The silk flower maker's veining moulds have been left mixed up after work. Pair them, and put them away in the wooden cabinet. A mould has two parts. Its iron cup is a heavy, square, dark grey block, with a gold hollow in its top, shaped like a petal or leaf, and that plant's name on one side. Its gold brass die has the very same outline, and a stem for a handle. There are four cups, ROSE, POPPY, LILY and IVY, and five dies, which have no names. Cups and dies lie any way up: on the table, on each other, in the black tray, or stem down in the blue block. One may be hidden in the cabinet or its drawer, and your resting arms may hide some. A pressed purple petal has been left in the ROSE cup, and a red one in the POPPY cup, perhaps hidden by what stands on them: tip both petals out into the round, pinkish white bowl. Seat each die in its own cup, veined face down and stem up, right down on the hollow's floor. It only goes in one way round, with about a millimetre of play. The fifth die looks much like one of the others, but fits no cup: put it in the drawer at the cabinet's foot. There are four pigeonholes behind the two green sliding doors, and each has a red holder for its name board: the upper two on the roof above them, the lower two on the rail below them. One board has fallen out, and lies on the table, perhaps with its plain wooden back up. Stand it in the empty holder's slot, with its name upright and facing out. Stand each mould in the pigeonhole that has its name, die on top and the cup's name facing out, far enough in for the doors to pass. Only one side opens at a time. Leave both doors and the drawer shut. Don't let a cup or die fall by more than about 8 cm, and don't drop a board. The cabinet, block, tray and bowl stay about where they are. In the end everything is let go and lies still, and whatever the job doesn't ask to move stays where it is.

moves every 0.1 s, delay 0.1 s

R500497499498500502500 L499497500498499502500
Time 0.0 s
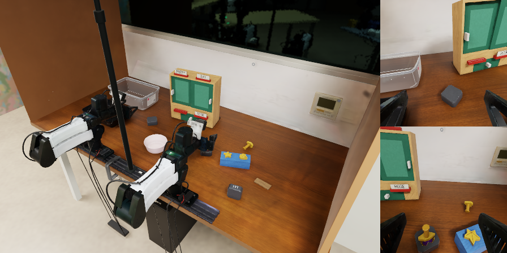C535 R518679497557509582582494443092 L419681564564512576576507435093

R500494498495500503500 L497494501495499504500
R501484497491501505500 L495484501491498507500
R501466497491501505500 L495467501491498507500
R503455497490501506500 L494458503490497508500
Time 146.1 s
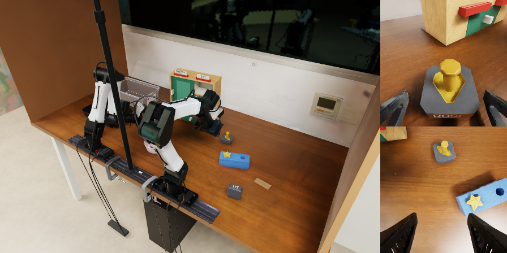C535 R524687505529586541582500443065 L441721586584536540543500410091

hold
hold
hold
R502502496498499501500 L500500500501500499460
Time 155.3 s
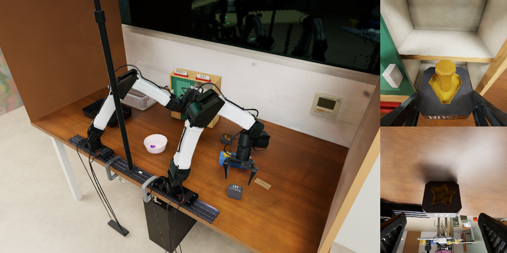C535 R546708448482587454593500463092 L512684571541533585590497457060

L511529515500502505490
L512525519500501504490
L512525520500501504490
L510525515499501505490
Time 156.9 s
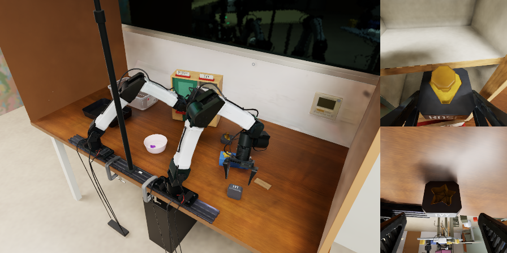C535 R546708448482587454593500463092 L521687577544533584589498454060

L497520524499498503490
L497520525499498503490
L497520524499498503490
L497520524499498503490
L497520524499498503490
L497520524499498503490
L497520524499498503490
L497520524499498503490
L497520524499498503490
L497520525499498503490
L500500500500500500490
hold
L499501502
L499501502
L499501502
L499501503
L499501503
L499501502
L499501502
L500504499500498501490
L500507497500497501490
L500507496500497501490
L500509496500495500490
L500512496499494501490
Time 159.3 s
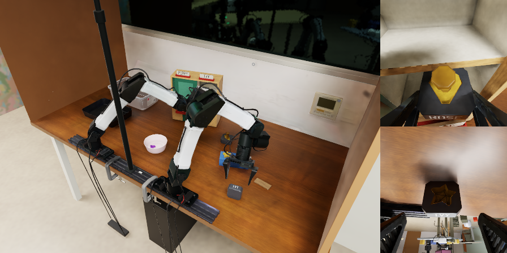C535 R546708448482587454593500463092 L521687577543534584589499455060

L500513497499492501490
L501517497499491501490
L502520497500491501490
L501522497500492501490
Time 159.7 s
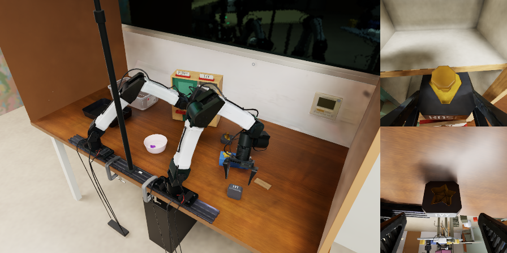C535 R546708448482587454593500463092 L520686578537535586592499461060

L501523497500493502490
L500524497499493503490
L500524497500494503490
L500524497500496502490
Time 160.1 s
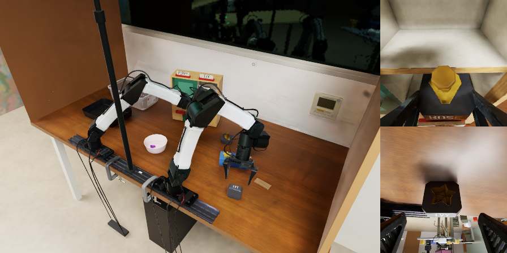C535 R546708448482587454593500463092 L521686578532535588594498467060

L500524497500497503490
L500525497500498504490
L500524497500498504490
L500525497500498504490
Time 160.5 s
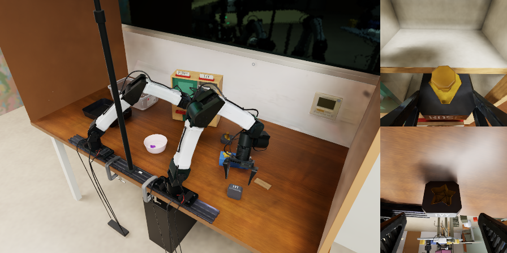C535 R546708448482587454593500463092 L521686578531534588595497467060

L500524497500499504490
L499520497500500504490
L499509498
L499498498
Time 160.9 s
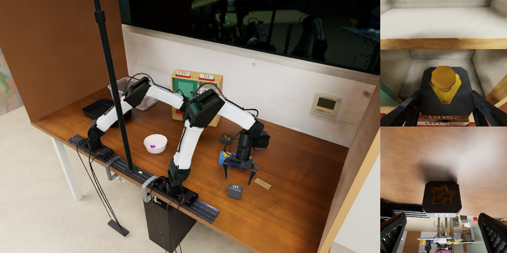C535 R546708448482587454593500463092 L521693578529536589595501469060

L499496498
L499496498
L499496498
L499497498
L498497499
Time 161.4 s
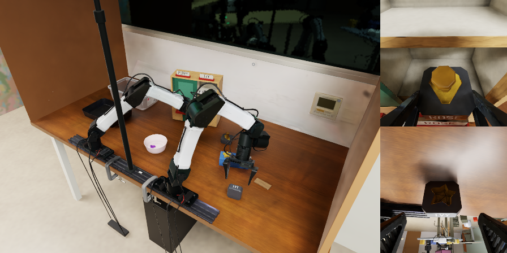C535 R546708448482587454593500463092 L521693577529535589595500469060

L498497499
L498497500
L499497500
L499496500
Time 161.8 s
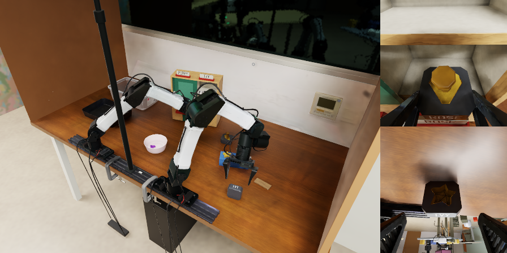C535 R546708448482587454593500463092 L521693577529535589595501469060

L498492497
L498488495
L497484491
L496481487
L494480479
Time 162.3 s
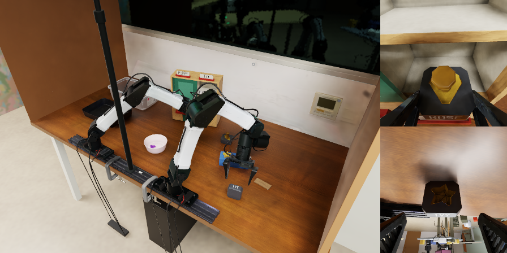C535 R546708448482587454593500463092 L520693576528536589595504468060

L493478474500499496490
L491477471500498495490
L491476472500498494490
L492476477501498493490
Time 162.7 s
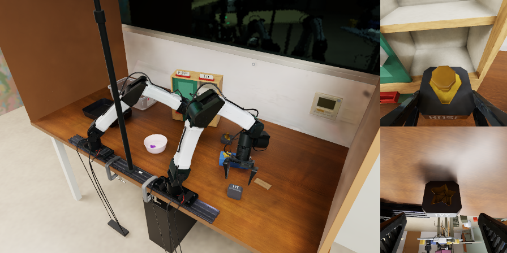C535 R546708448482587454593500463092 L518691566529538588594506466060

L494476482501499493490
L498480493501502495490
L502483501501505496490
L503486504501509497490
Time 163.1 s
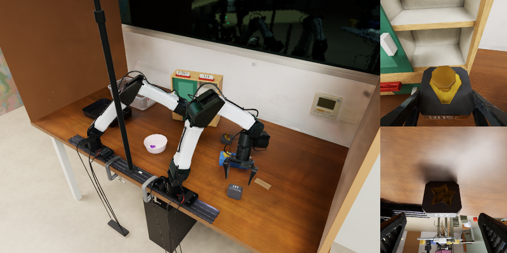C535 R546708448482587454593500463092 L517688559534536587593501463060

L503489503501512500490
L501491502501514501490
L500493504501515502490
L497494505500517502490
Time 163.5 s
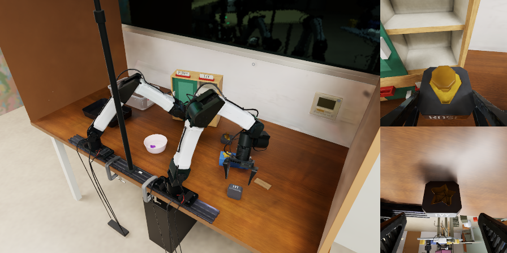C535 R546708448482587454593500463092 L517687558545534582587500452060

L496495505500518501490
L495496504500519500490
L494497502500521500490
L493498501500522500490
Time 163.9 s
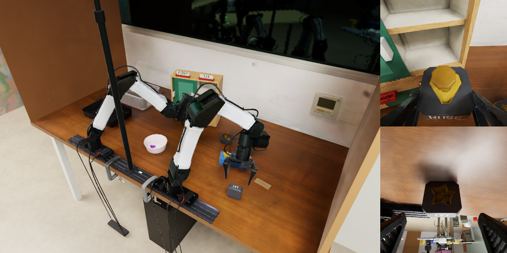C535 R546708448482587454593500463092 L513689559555535576581502441060

L493499500499522500490
L493499499499522499490
L493499498499523498490
L493499497499523498490
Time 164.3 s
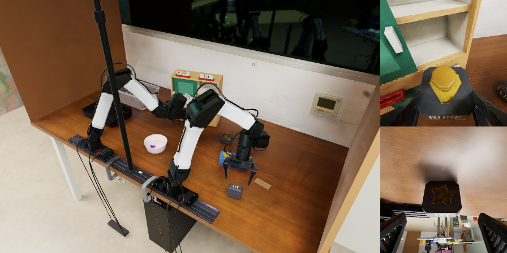C535 R546708448482587454593500463092 L506692561565536566570503429060

L493499497499523498490
L492499496499524497490
L492499495500524496490
L490500494500526496490
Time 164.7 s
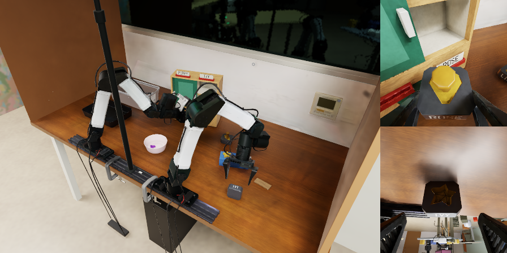C535 R546708448482587454593500463092 L498695563574538556559504419060

L488501492499527496490
L485503491499528496490
L483504490499530496490
L482505489500532496490
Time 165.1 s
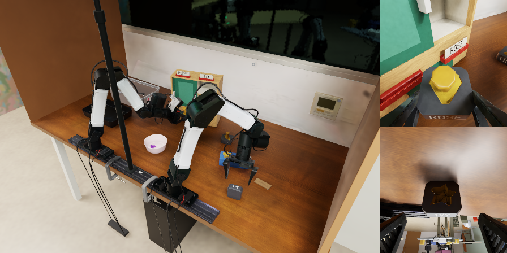C535 R546708448482587454593500463092 L487701566582540542544504410060

L481505487500534495490
L480505484500535494490
L479506480500537494490
L479508477499538494490
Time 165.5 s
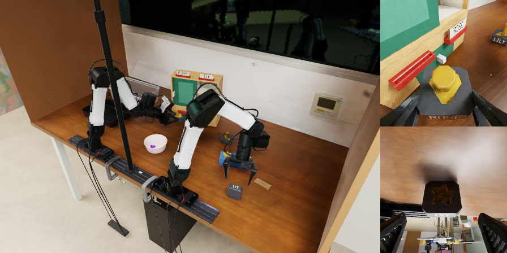C535 R546708448482587454593500463092 L476706569588541526527504404060

L479510475499539494490
L480512472498538495490
L480517469496537495490
L484516468495535494490
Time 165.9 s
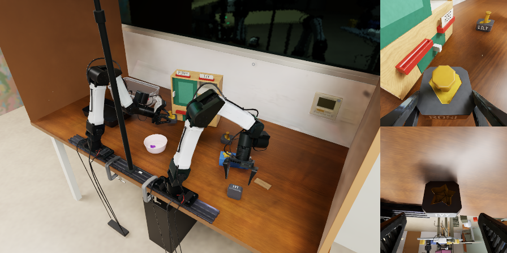C535 R546708448482587454593500463092 L469708570591541509508505400060

L487511470495533493490
L492503473496530490490
L496495478497527487490
L497492480496525487490
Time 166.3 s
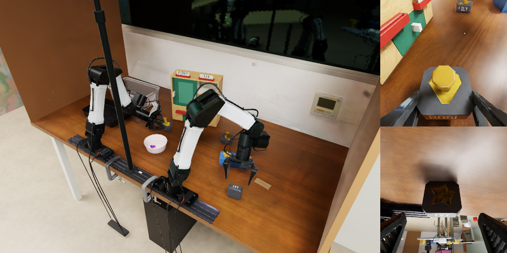C535 R546708448482587454593500463092 L462716566588546492490503401060

L496493479494523487490
L498497480494520487490
L500499481493518486490
L502500482491516487490
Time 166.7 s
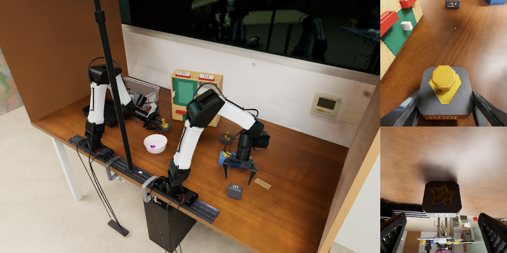C535 R546708448482587454593500463092 L459718565587547485480507402060

L502498482489514487490
L502499482489513488490
L501502482488512489490
L501504482488511490490
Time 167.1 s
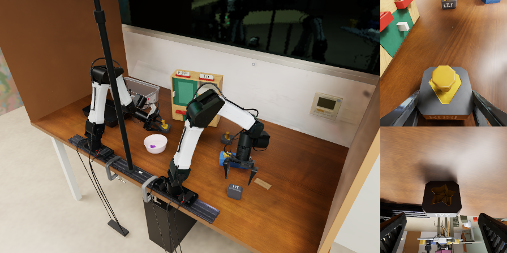C535 R546708448482587454593500463092 L460719565588545483476509403060

L501507482488511491490
L500507482488510492490
L499506482488509493490
L498506482488509494490
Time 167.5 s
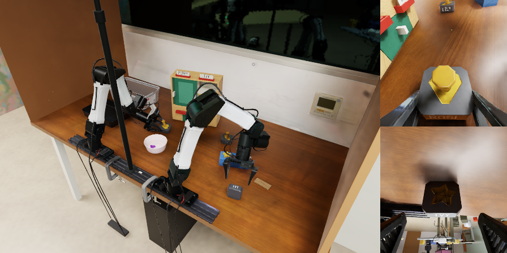C535 R546708448482587454593500463092 L460719565589542481475510404060

L497506482488509495490
L497506482488509495490
L498506482488509495490
L497505482489508495490
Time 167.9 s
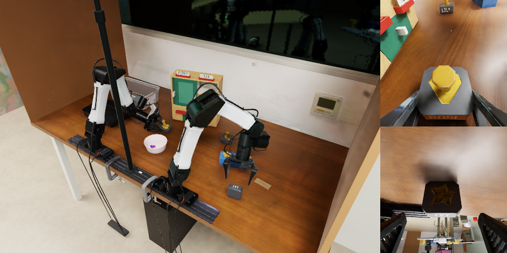C535 R546708448482587454593500463092 L461719565589540479474509404060

L497504482490507496490
L496504483492505497490
L497503485493504498490
L497502488495503499490
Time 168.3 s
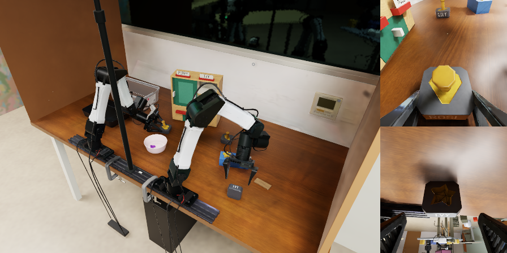C535 R546708448482587454593500463092 L460720563590536474470505405060

L497502491496502500490
L498501493
L499501495
L500500497
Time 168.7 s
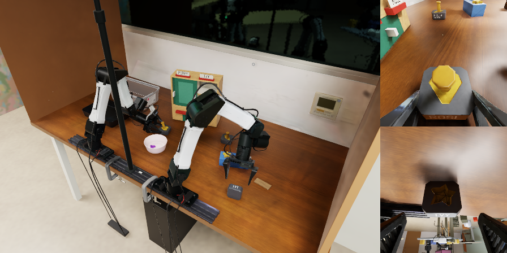C535 R546708448482587454593500463092 L460720561589534471468502405060

hold
hold
R499499508503499499500 L500500499500500501521
R498498516506499498500 L501500499500500501521
